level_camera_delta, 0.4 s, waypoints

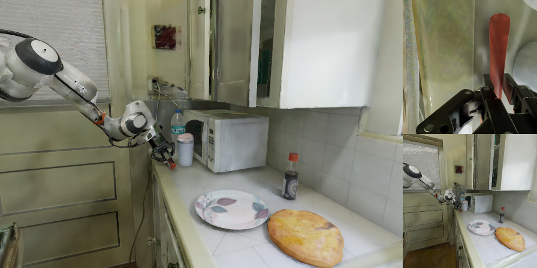R -155 353 1039, 45 88 17, 83 -48 28, 20. Camera 376, 0 20 98, 100 0 0

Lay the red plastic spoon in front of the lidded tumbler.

R499499498500500500480
